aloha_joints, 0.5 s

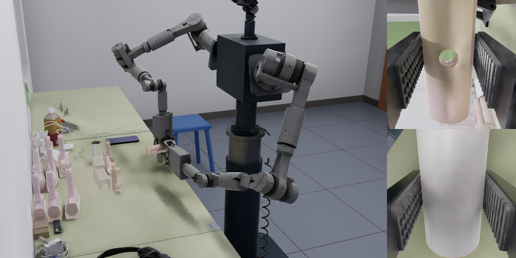R joints -30 74 14 -108 58 82 -30, 312 -159 51, 3 5 -100, 76 64 5, 41. L joints 65 78 -21 -88 -23 -22 82, 347 -21 152, 16 -99 0, 0 0 -100, 35. Torso joints 102. Base. Camera 768 1599 846, -30 -89 -34, -95 32 0
[1.136, 1.364, -0.368, -1.531, -0.395, -0.383, 1.432, 0.43, -0.529, 1.299, 0.250, -1.893, 1.018, 1.432, -0.531, 0.51, 0.102, 0.000, 0.000, 0.000]

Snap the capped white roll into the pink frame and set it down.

[1.109, 1.324, -0.344, -1.603, -0.389, -0.361, 1.398, 0.30, -0.561, 1.129, 0.204, -2.112, 0.842, 1.204, -0.522, 0.37, 0.102, 0.000, 0.000, 0.000]
